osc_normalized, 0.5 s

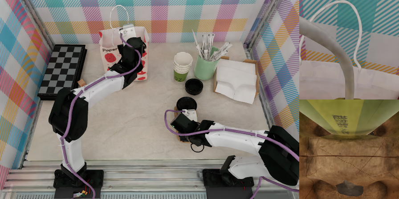R 196 -157 40, 47 0 -88, 6 -100 4, 25. L 520 96 306, 98 19 -10, 20 -98 10, 3. Camera -171 2 949, 51 1 -86, 0 -100 -1

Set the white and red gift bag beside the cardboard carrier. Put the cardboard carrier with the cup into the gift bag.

[-0.005, -0.008, 0.001, -0.008, 0.007, 0.000, 0.15, -0.001, 0.003, -0.005, -0.003, 0.005, 0.008, 1.00]
